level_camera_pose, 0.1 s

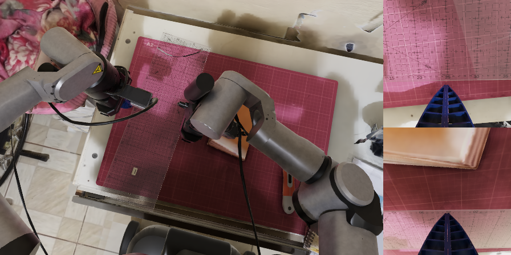R -8 856 193, -22 97 8, -32 0 -95, 0. L -169 859 247, 21 97 -7, -32 0 -95, 0. Camera 891, 1 98 21, 100 -1 0
R498714298478597508468500405000 L458715312521597493468500405000

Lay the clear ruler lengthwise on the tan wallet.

R498718298479597507468500405000 L458719311521597493468500405000
